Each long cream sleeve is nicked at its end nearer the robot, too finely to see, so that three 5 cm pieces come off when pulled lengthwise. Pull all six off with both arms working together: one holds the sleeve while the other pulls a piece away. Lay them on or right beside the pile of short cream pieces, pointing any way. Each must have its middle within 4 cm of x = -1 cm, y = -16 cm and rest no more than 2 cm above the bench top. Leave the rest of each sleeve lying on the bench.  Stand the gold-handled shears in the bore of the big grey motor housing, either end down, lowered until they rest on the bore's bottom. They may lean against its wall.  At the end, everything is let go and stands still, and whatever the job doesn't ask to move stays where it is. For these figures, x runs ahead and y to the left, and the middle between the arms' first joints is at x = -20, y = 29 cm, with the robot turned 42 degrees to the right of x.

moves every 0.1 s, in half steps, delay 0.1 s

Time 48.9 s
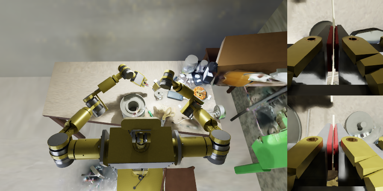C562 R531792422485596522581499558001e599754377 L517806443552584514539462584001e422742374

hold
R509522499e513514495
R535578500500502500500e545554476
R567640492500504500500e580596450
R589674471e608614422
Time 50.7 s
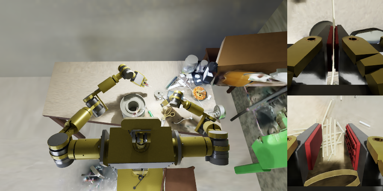C562 R554835411486596522582499558029e626780355 L517806443552584514539462584001e422742374

R447440527e437478536
R441434531e429472539
R435430531
R437430534
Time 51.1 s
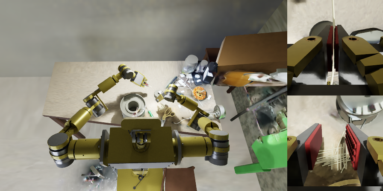C562 R541822417486596522581499558029e612773365 L517806443552584514539462584001e422742374

R438430537
R442432543
R446434549
R455442548
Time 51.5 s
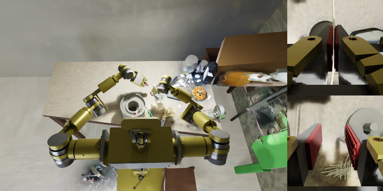C562 R530808425486596522582499558029e599762373 L517806443552584514539462584001e422742374

R463450545
R474464535e490438524
R480472526e499444522
R496486515
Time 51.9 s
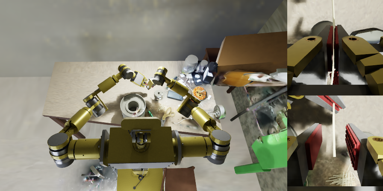C562 R522799434485596522581500558029e592750378 L517806443552584514539462584001e422742374

R498494504
hold
hold
R496500498500500500472
